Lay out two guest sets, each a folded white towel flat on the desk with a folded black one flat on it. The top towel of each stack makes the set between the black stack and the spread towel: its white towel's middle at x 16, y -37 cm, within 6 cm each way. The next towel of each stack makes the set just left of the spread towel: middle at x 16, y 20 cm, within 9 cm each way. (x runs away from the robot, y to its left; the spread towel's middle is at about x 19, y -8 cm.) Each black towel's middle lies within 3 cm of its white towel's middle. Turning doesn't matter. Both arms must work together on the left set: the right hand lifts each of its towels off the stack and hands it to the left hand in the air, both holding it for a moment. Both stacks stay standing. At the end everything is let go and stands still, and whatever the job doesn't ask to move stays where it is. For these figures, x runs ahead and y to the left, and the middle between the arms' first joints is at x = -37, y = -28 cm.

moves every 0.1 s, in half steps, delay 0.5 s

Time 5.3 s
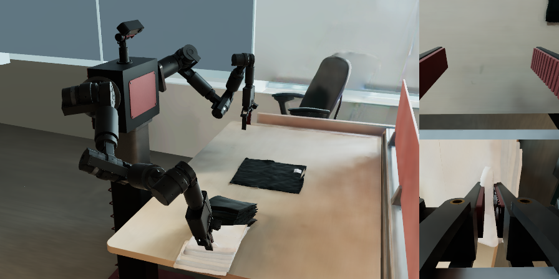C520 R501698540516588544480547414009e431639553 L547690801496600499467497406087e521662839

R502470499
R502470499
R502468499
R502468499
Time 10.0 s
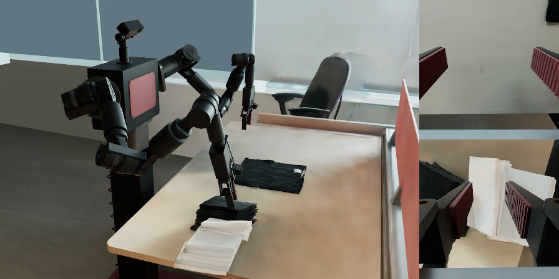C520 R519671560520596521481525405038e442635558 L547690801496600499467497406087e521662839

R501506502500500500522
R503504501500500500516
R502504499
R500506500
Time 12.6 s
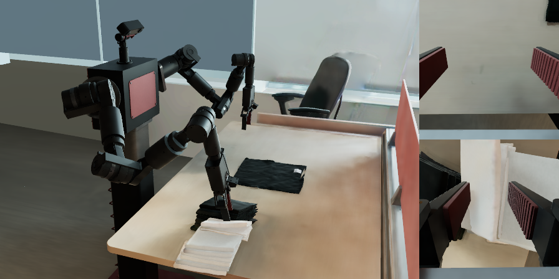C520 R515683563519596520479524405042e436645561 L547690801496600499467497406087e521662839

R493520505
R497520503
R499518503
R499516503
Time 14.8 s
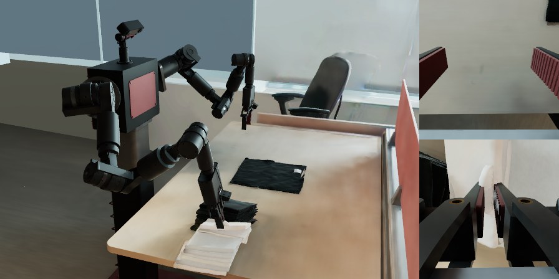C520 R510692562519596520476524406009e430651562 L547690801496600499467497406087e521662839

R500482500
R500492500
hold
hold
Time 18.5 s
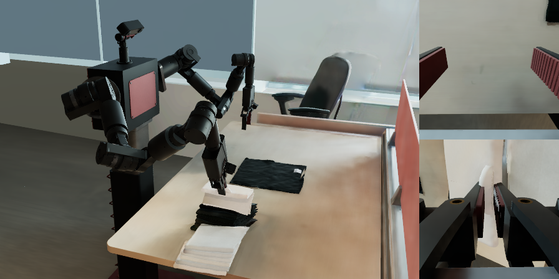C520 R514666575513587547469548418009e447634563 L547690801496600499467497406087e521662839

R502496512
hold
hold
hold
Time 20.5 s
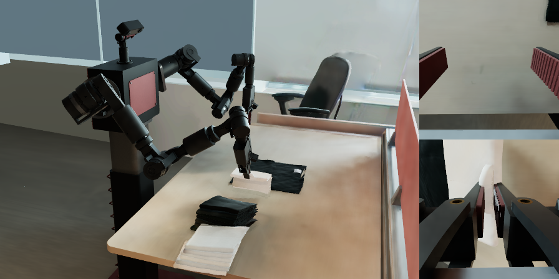C520 R539694661516587546469549418009e457658617 L547690801496600499467497406087e521662839

R491514476
R491514476
R491514476
R491516476
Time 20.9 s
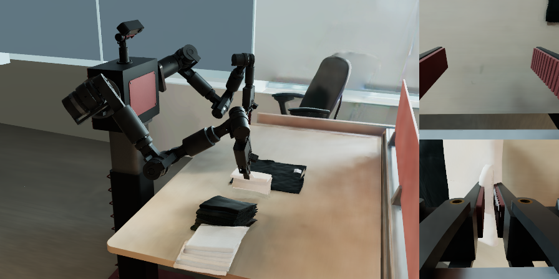C520 R539696659516587546469549418009e457659616 L547690801496600499467497406087e521662839

R493512481
R491514482
R493516479498500501492
R492518477
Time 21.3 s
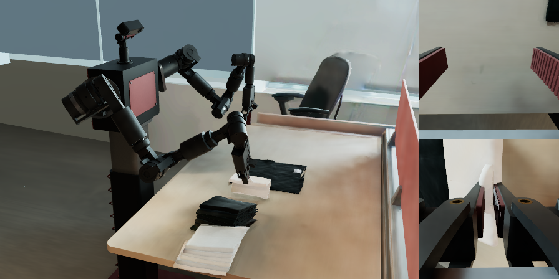C520 R537699654516587546469549418009e455661613 L547690801496600499467497406087e521662839

R491518476496500501492
R491520474
R491520476496500501492
R490520478
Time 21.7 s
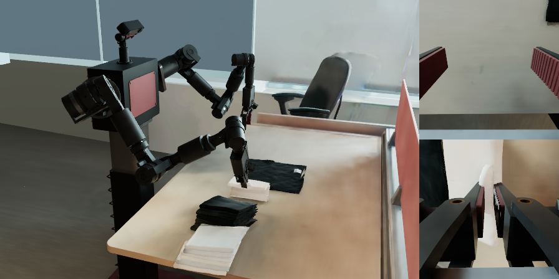C520 R535701650516587546470549418009e452662611 L547690801496600499467497406087e521662839

R495512485
R497516491492502503492
R497524492487500505492
R497528492487500505492
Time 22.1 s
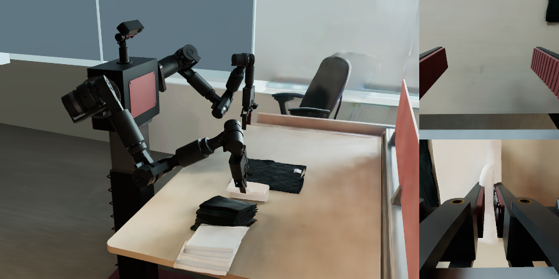C520 R534705645515588544469547417009e451663609 L547690801496600499467497406087e521662839

R497528492487500505492
R495526493487500505492
R496518495491500503492
R501508502496498501514
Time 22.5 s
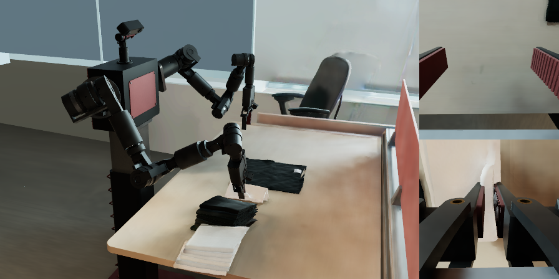C520 R533709642514591539468542415008e450664608 L547690801496600499467497406087e521662839

R502502506500500500508
R503498509500500500517
R504496511500500500511
R505486513500500500525
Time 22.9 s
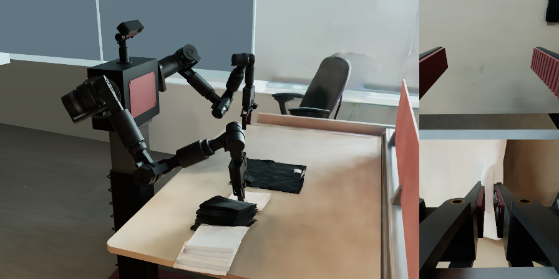C520 R532714640511594531466533412008e451663608 L547690801496600499467497406087e521662839

R505478515500500500520
R505474515500500500513
R505474515500498500520
R505476515500498500518
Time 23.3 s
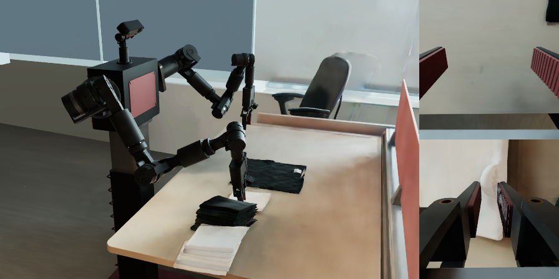C520 R533713642511594531466533412023e452663609 L547690801496600499467497406087e521662839

R505476515500500500514
R503486509
R501494504
hold
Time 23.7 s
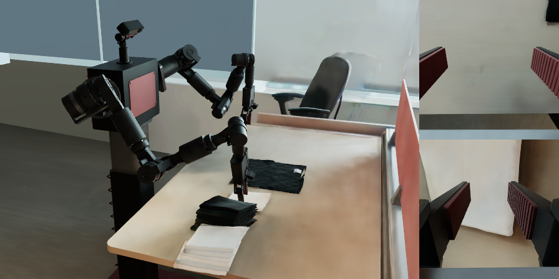C520 R534708645511594531467533412051e454661611 L547690801496600499467497406087e521662839

hold
hold
R498464475501504497500e503496484
R482386421504512492500e509480448
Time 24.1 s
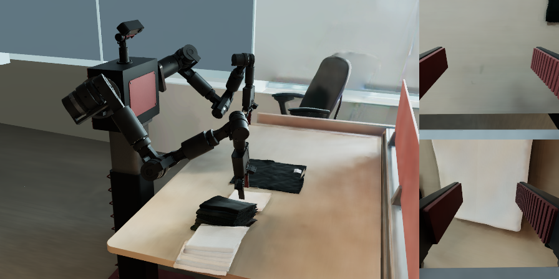C520 R535706647511594531467533412058e456659611 L547690801496600499467497406087e521662839

R463332379502516489500e514466421
R460360395500512489500e511466430
R482436449497504492500e505484466
R497486486
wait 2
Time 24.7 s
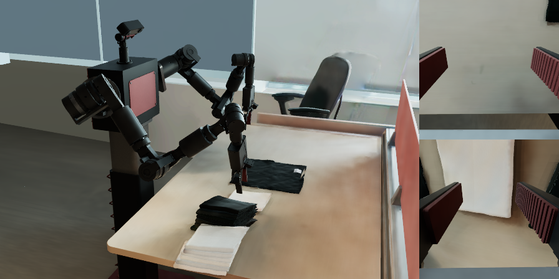C520 R530687634516593532462536415058e457657605 L547690801496600499467497406087e521662839

hold
R496502489502502499500e494504494
R489506457506508498500e478514474
R478510414509514497500e456526450
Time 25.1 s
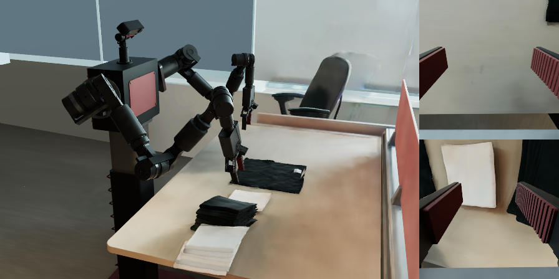C520 R528678627520593531461536415058e457654598 L547690801496600499467497406087e521662839

R466510376510518492500e436530429
R454504355507522489500e422530420
R444498350500520487500e415524418
R442490363495516487500e420514427
R451486392494514489500e434508441
R467490433495508493500e457502464
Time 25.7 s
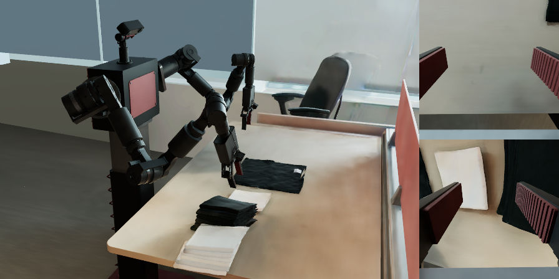C520 R523680613525590535456543421058e450657590 L547690801496600499467497406087e521662839

R485496471e482500485
R495500493
hold
hold
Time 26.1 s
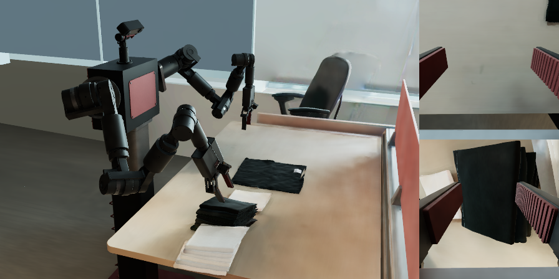C520 R513678586537588530451546426058e437661577 L547690801496600499467497406087e521662839

hold
R499508509500500500485
R498516518501500502485
R497520522501498502489
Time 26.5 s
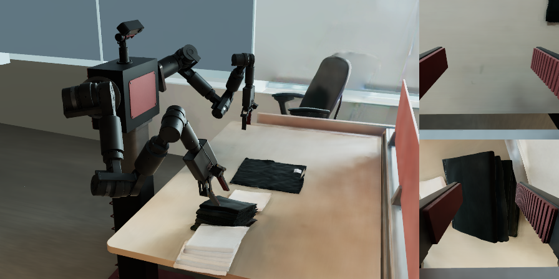C520 R511677582538588529450546426058e433661574 L547690801496600499467497406087e521662839

R499520522501498502500
R499522520501498504500
R497522520e488508502
R497516516e487508500
R497518516501498502491
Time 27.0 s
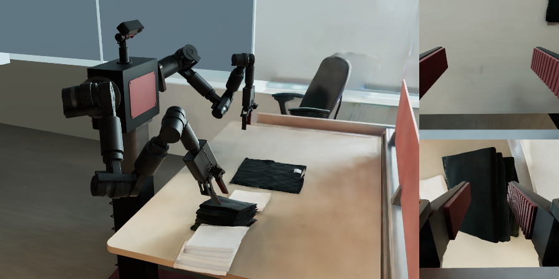C520 R511679585538588529451546426041e432663575 L547690801496600499467497406087e521662839

R499520520503498501491
R497522522503498501493
R497522520501498502500
R497516514
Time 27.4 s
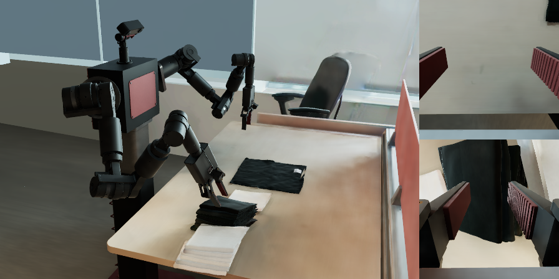C520 R510683588536588529451545426042e430665577 L547690801496600499467497406087e521662839

R498514507
R501516504
R501518504
R501518504
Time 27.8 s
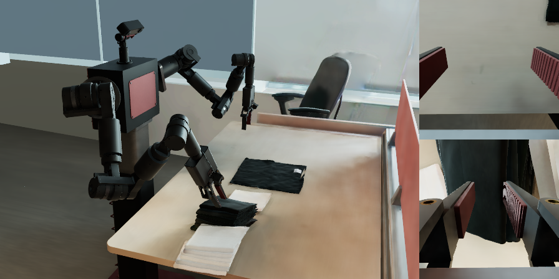C520 R510687593535588531451546426031e429667578 L547690801496600499467497406087e521662839

R497512499501498502492
R495506493501498502492
R494504489500500500485
R495506491500502500492
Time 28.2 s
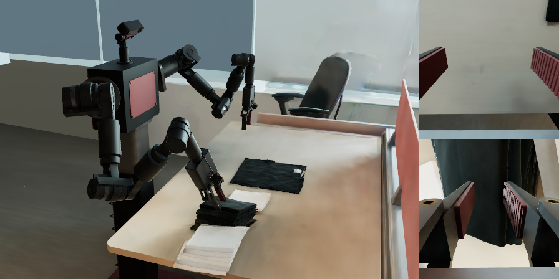C520 R510690594535588531451545425031e427668580 L547690801496600499467497406087e521662839

R493508492500502500488
R495508491500500500493
R496506495500500500488
R499502498500500500490
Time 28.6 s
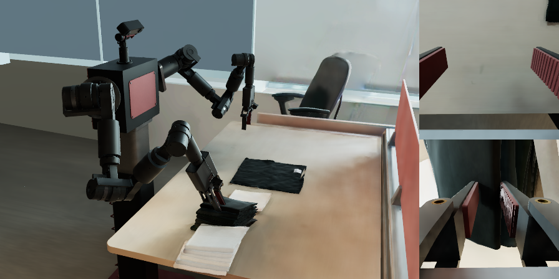C520 R509692593534589532452545425020e426669580 L547690801496600499467497406087e521662839

R500500500500500500492
R500500500500500500492
R500500500500500500492
R500488500
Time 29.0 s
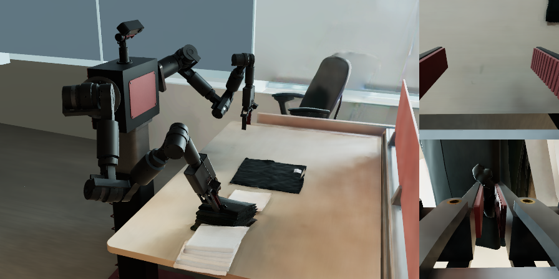C520 R508694592534589531452545425009e424669579 L547690801496600499467497406087e521662839

R500476500
R500470500
R500470500
R502470499
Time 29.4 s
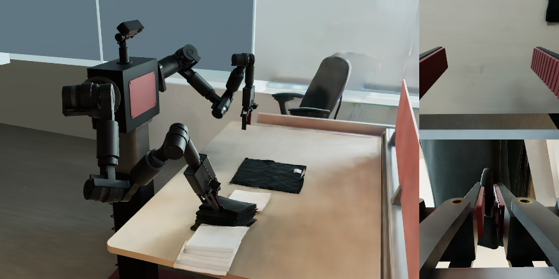C520 R508694592534589531452545425009e425669579 L547690801496600499467497406087e521662839

R502470499
R502468499
R501480502
R503492501
